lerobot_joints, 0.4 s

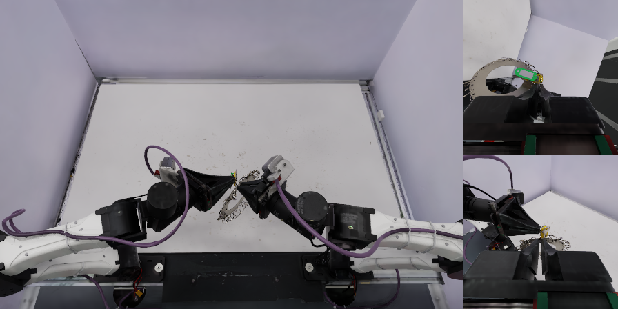R joints 80 47 45 -6 30 9, 130 -21 300, 65 75 -12, 75 -66 -7, 2. L joints -71 46 41 -10 -26 -110, 147 17 304, 70 -67 -23, 32 1 95, 3. Camera -172 9 946, 52 0 -86, -1 -100 0
{"right_j1.pos": 80.0, "right_j2.pos": 47.5, "right_j3.pos": 45.1, "right_j4.pos": -6.3, "right_j5.pos": 30.5, "right_j6.pos": 8.8, "right_grip.pos": 2, "left_j1.pos": -71.4, "left_j2.pos": 45.8, "left_j3.pos": 41.1, "left_j4.pos": -10.0, "left_j5.pos": -26.4, "left_j6.pos": -110.4, "left_grip.pos": 4}

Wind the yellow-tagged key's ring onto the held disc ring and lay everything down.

{"right_j1.pos": 79.7, "right_j2.pos": 47.9, "right_j3.pos": 44.8, "right_j4.pos": -6.3, "right_j5.pos": 29.9, "right_j6.pos": 9.2, "right_grip.pos": 0, "left_j1.pos": -71.4, "left_j2.pos": 45.8, "left_j3.pos": 41.1, "left_j4.pos": -10.0, "left_j5.pos": -26.4, "left_j6.pos": -110.4, "left_grip.pos": 0}
